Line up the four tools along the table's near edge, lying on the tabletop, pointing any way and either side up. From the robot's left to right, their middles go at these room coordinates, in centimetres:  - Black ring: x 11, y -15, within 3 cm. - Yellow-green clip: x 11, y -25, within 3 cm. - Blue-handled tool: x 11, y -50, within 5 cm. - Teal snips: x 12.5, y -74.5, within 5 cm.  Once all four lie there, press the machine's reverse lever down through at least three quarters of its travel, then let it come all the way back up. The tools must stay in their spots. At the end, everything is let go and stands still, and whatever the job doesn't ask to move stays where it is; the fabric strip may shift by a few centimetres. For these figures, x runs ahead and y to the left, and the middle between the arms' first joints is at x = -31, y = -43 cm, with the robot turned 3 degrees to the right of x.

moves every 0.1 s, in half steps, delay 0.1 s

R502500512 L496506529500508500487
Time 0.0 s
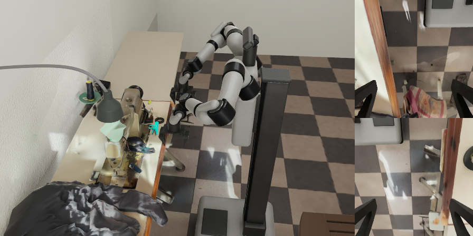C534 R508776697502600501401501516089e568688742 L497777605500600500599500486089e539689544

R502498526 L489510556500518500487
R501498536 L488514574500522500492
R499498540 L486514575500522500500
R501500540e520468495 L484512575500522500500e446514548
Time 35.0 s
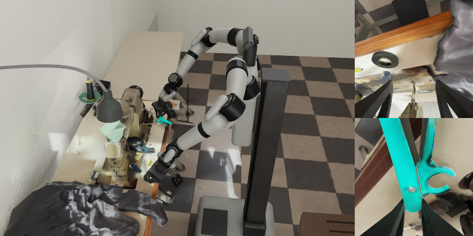C534 R473797701478597513422491438019e542689726 L473786559460588525453504412050e549681541

R491470582
R492478558
R485482551
R482488559
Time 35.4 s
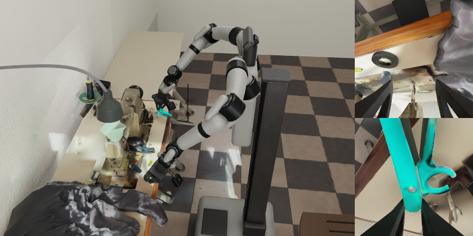C534 R473795713480597514421493439019e545686729 L473786559460588525453504412050e549681541

R482490577
R490494560
R493504553
R489506550
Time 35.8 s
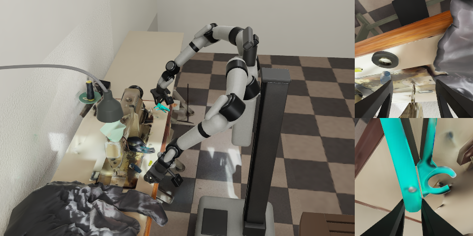C534 R471794725479597515421492439019e546687729 L473786559460588525453504412050e549681541

R485508556
R490506548
R493502523
R491508509
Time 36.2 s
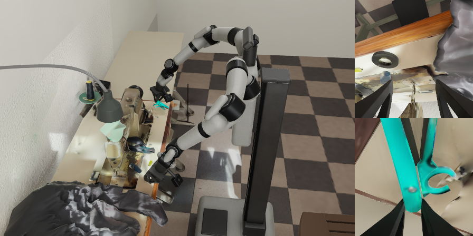C534 R469796736479597516420492440019e545689730 L473786559460588525453504412050e549681541

R487512508
R489514512
R493512509
R492508503
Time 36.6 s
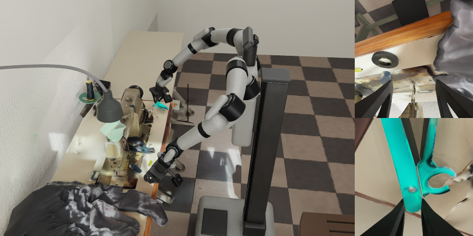C534 R468800738479597515421492440019e544692729 L473786559460588525453504412050e549681541

R492504501
R494502501
R492504501
R492504499
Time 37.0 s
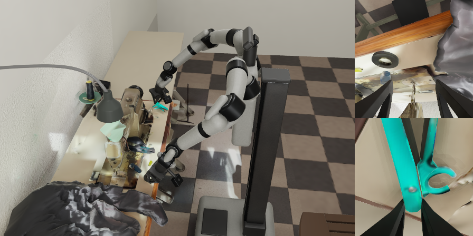C534 R468801738479597515421492440019e543694729 L473786559460588525453504412050e549681541

R494506497
R494502497498498500519
R494496501498500502519
R494494499498500502517
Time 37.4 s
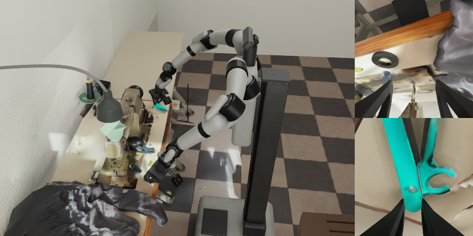C534 R467803738479597514421492439034e542695728 L473786559460588525453504412050e549681541

R496496499
R496496499
R496494501
R496494501
R498496500
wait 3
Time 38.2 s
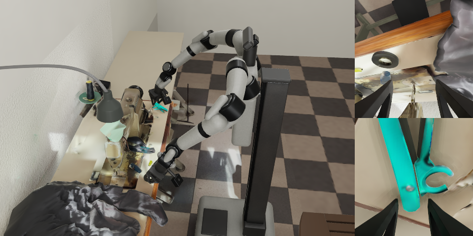C534 R467803738478597514421491439036e543694729 L473786559460588525453504412050e548682542

R520486497 L490504517500504502500
R539474493 L480508533500508502500
R554462497 L470514550500512502500
R561458504 L462516562498514502500
R555462503 L462512549499512504500
